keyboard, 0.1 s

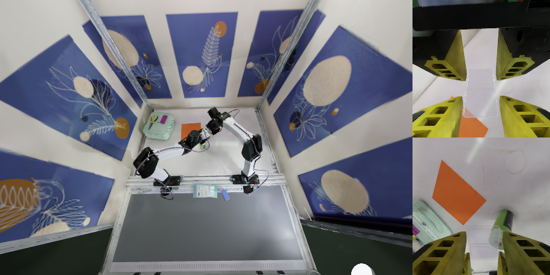R 16 770 518, -33 91 24, 60 40 -70, 39. L -14 772 492, 56 39 73, 59 43 -68, 38. Camera 942, -2 86 50, 100 2 0

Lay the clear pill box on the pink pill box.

R> z23 L> x38
